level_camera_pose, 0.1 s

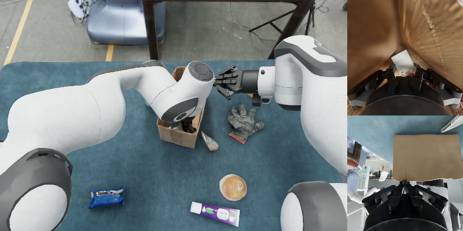R 129 692 415, -88 41 24, -26 0 -97, 1. L 26 834 311, -14 99 -8, -45 1 89, 54. Camera 871, 0 92 39, 100 0 0
R532673354412541524474500403001 L507708328486599492455501589054

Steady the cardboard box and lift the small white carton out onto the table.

R532674354413542524474500404000 L508695331487599492458502591015
